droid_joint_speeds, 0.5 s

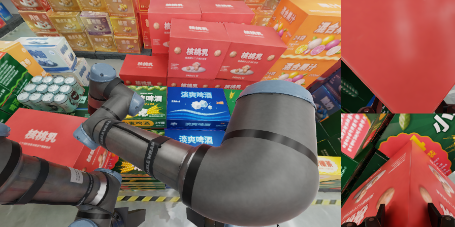R joints -32 -112 -91 -49 109 114, 405 316 1110, -12 43 -89, -81 -57 -16, 60. L joints -7 -100 -95 -95 76 139, 255 681 1115, 20 -36 -91, -82 -57 5, 68. Camera 90 -10 1671, 56 -4 -83, -4 -100 2

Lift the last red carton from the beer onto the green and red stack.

[0.00, 0.01, 0.00, 0.01, -0.01, 0.00, 0.86, 0.00, 0.01, -0.01, 0.01, 0.00, 0.00, 0.69]
